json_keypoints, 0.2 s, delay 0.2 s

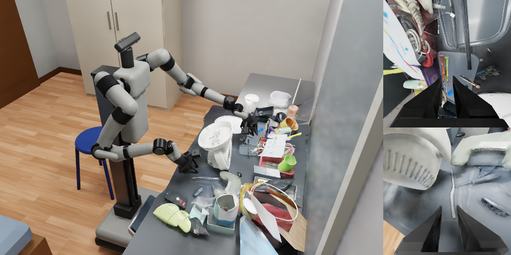R 377 -100 62, 61 38 -69, 33 -92 -21, 31. L 593 317 58, 47 9 -88, -88 6 -47, 22. Camera 768 -1210 1123, -29 77 -56, 94 35 0
{"right": {"points": [302.9, -145.2, 145.4, 368.1, -76.1, 67.6, 385.2, -123.3, 57.0]}, "left": {"points": [536.8, 306.4, 163.3, 574.3, 318.5, 48.0, 611.9, 316.0, 67.8]}}

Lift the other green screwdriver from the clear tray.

{"right": {"points": [309.2, -143.9, 139.0, 374.2, -73.7, 61.9, 391.6, -121.8, 50.6]}, "left": {"points": [540.1, 306.0, 160.1, 577.4, 318.4, 44.9, 614.2, 316.1, 64.0]}}
